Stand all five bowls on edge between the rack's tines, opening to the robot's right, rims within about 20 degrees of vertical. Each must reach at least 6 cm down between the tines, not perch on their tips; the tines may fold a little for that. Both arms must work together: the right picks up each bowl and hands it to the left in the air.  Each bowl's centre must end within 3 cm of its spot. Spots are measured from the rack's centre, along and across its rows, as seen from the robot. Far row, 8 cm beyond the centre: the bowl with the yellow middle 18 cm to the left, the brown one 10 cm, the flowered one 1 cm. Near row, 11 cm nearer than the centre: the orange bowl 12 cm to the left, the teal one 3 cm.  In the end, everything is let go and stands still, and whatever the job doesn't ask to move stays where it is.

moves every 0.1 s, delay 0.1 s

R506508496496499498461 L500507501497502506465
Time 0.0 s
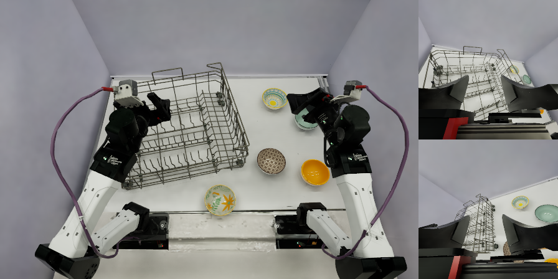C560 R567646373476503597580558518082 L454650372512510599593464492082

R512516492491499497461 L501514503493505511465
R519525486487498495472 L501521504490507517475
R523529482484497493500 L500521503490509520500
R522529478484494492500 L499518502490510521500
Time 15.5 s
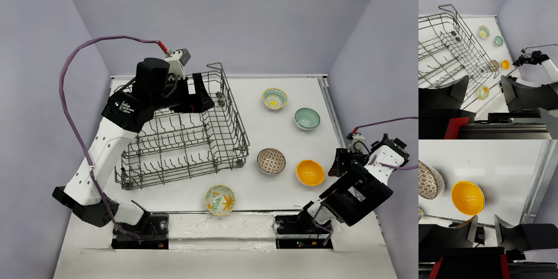C560 R616717338478588542597524500041 L492641365561548563578452461082

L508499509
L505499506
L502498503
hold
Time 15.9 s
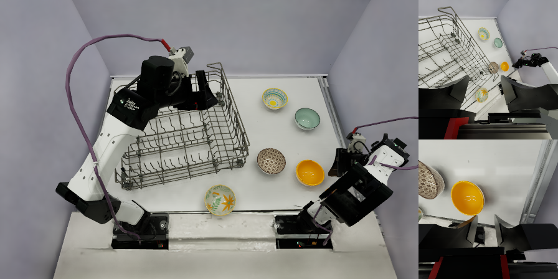C560 R616717338478588542597524500041 L494641367561547564578451461082

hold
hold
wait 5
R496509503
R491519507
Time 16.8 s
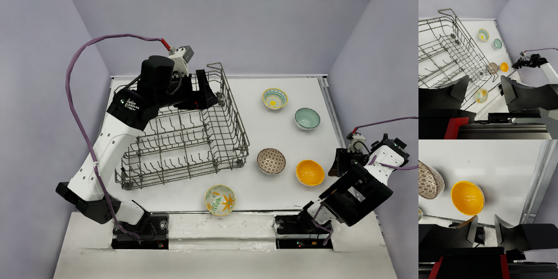C560 R616717338478588542597524501041 L494641367561546564578451461082

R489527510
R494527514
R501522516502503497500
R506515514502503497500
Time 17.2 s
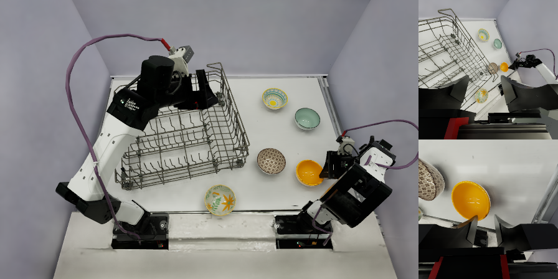C560 R610725339474588539596527502041 L494641367561546564578451461082

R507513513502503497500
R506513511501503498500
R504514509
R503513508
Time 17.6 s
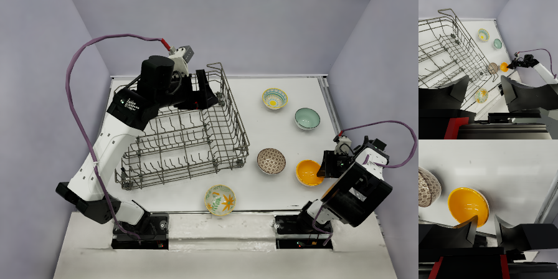C560 R610728341476588541597525501041 L494641367561546564578451461082

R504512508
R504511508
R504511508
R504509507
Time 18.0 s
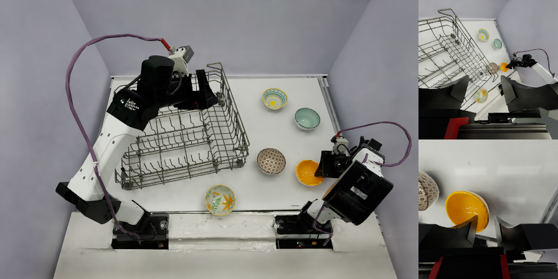C560 R609731343476588541597526501041 L494641367561546564578451461082

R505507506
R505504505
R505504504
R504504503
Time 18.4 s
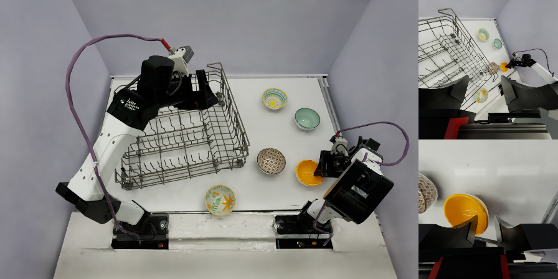C560 R609732344477588541597525501041 L494641367561547564578451461082

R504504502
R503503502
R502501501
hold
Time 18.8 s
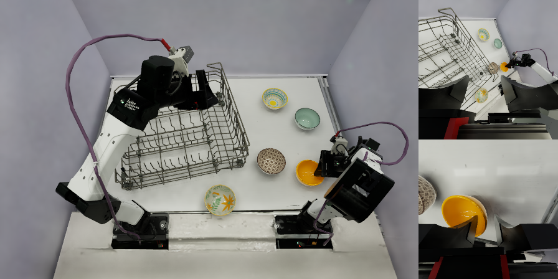C560 R610733344478588541597525500041 L494641367561547564578451461082

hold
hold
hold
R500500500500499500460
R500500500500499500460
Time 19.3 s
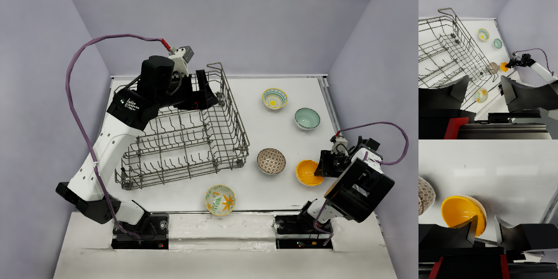C560 R610733344478588541597524500035 L494641367561547564578451461082

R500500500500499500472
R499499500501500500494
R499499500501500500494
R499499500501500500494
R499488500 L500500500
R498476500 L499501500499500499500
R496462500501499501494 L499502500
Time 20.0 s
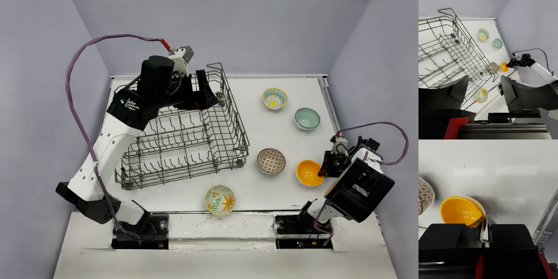C560 R610733344478589541597524500007 L494641367561547564578451461082

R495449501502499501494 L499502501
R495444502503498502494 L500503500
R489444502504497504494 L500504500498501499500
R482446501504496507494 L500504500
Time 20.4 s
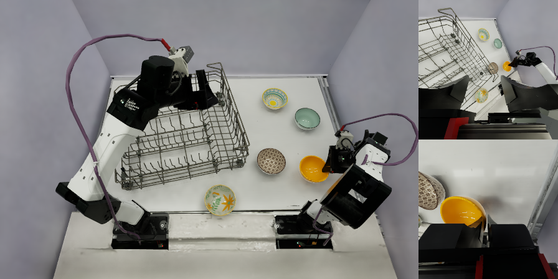C560 R611722345480588542597522500007 L494641367561547564578451461082

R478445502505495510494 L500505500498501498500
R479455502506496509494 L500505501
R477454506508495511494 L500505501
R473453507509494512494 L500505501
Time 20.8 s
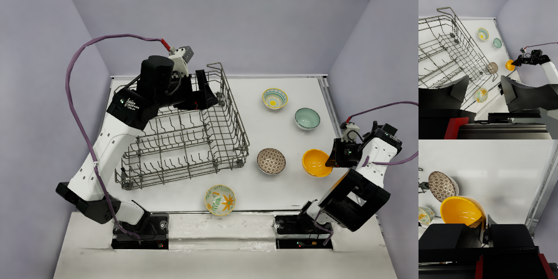C560 R608709345475586543596527503007 L494641367562547564578451461082

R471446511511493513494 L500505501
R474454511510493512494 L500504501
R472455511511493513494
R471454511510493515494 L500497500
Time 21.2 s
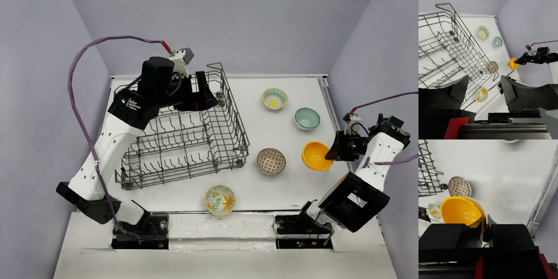C560 R604698348467581548594532509007 L494643367562548562578450462082

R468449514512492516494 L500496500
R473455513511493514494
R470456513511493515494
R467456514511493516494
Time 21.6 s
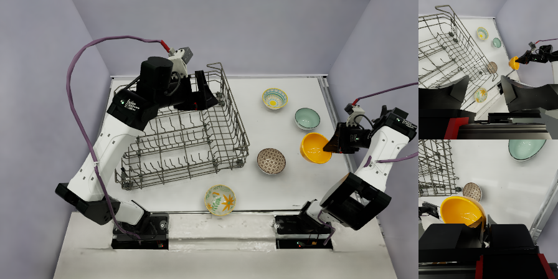C560 R598688351458575551590539517007 L494642367562546563577449461082

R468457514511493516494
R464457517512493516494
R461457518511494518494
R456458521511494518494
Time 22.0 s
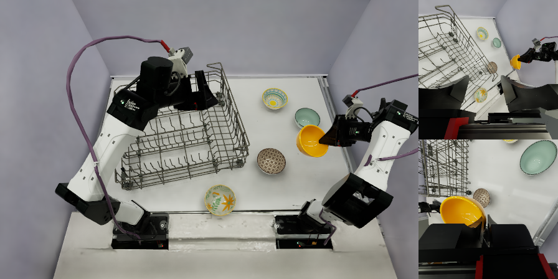C560 R592680355448567553585544527007 L494642367562546563577449461082

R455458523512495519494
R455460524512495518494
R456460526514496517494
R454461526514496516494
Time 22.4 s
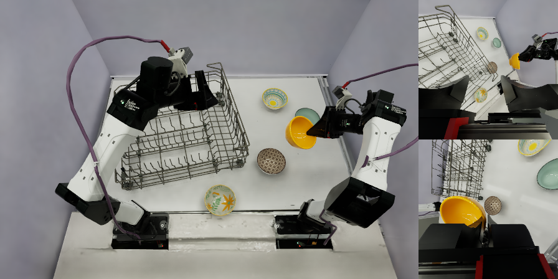C560 R580674360437558552578553535007 L494642367562546563577449461082

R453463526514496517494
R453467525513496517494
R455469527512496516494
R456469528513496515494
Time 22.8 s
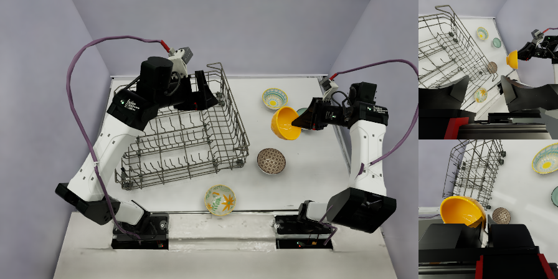C560 R566670366430548553571557542007 L494642367562546563577449461082

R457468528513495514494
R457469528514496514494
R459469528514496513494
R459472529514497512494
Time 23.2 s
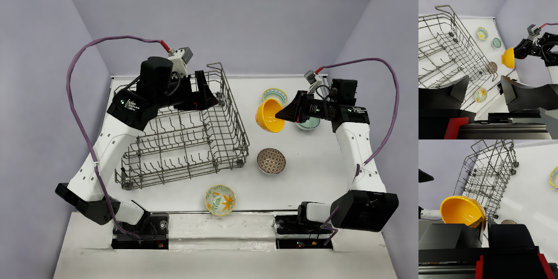C560 R553667373422536551561562549007 L494642367562546563577449461082

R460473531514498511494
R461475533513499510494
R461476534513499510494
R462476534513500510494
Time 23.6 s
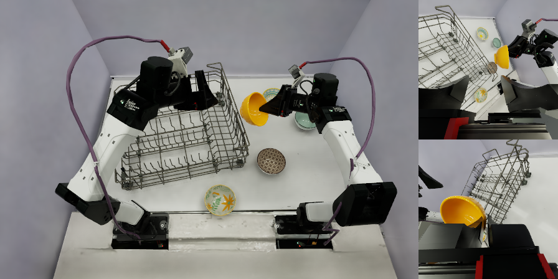C560 R539665379417527549553564555007 L494642367562546563577449461082

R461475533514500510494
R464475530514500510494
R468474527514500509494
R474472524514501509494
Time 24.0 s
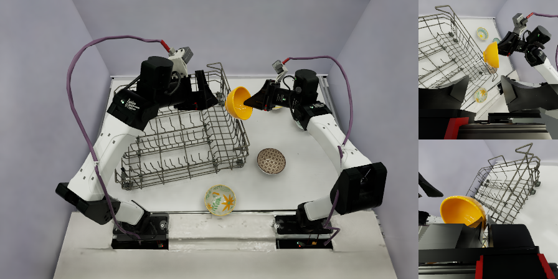C560 R527666386414521546548565559007 L494642367562546563577449461082

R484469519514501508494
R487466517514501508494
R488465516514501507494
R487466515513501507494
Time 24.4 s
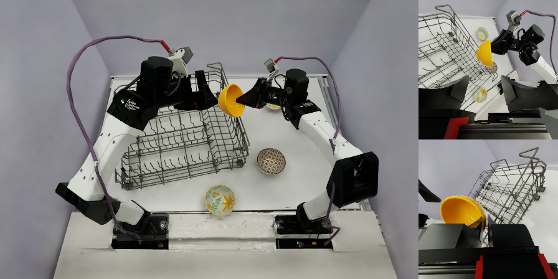C560 R521668390413517546545565561007 L494642367562547563577449461082

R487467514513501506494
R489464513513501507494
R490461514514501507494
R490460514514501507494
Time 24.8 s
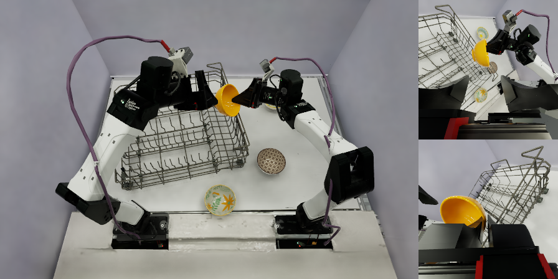C560 R518669391412516546544566561007 L494642367562547563577449461082

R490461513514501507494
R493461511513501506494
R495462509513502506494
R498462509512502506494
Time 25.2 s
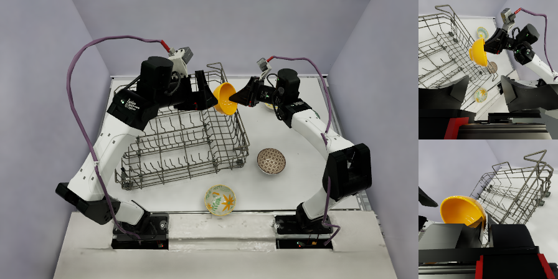C560 R516669392412514545542565563007 L494642367562547563577449461082

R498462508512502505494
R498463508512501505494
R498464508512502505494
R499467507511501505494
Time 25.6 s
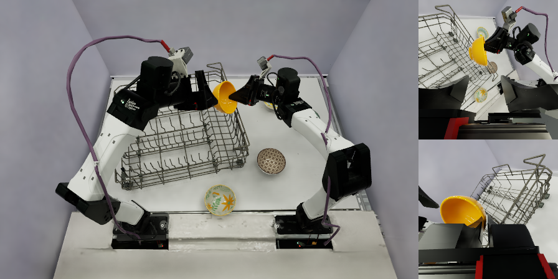C560 R515666393412512546542564564007 L494642367562547563577449461082

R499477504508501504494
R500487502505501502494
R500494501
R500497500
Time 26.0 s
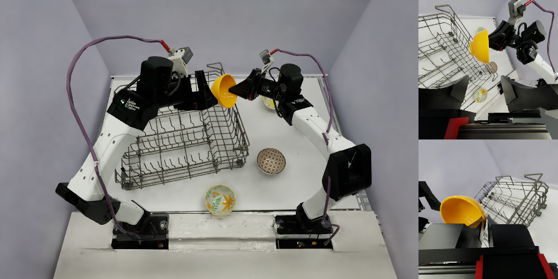C560 R515660395412505547540561568007 L494642367562547563577449461082

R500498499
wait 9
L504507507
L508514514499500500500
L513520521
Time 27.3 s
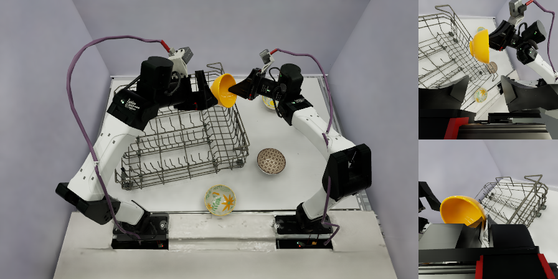C560 R515659395412505548540560569007 L494642368562547563577449461082

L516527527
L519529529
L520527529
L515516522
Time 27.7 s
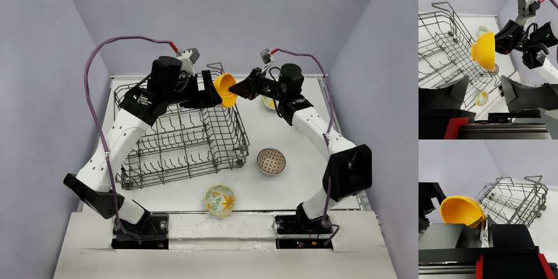C560 R515659395412504548540560569007 L498649374562549562578449463082

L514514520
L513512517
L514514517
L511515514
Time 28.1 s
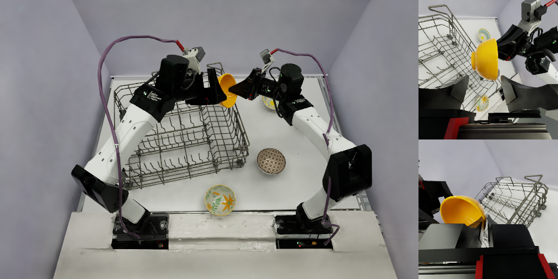C560 R515659395412505548540560569007 L502652379562548562577449462082

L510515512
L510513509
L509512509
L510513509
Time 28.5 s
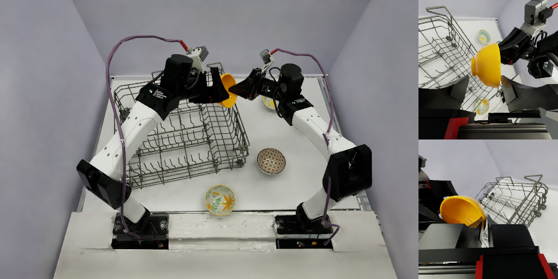C560 R515659395412505548540560569007 L504654383562547562577449462082

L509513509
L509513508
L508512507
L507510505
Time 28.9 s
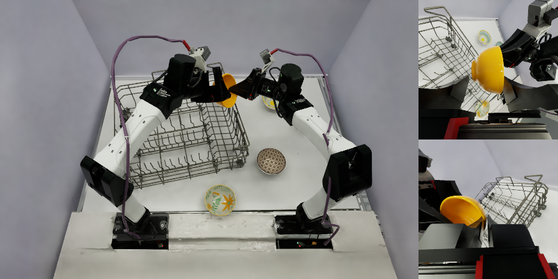C560 R515659395412505548540560569007 L505656385562548562577449462082

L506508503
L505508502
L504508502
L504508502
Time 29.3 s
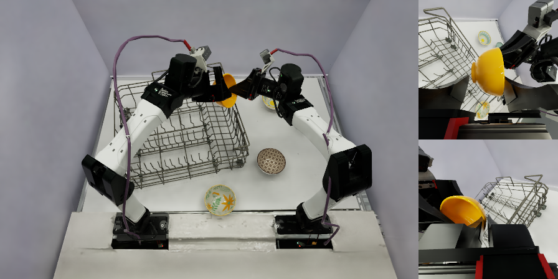C560 R515659395412505548540560569007 L506656386562547563577449462082

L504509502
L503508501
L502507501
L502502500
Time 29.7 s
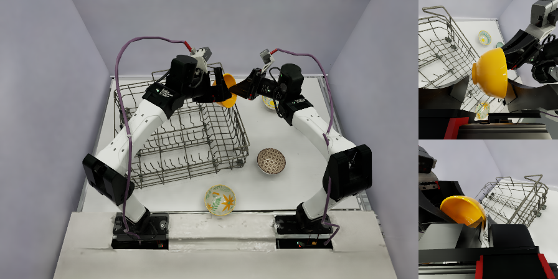C560 R515659395412505548540560569007 L506658386562547562577449462082

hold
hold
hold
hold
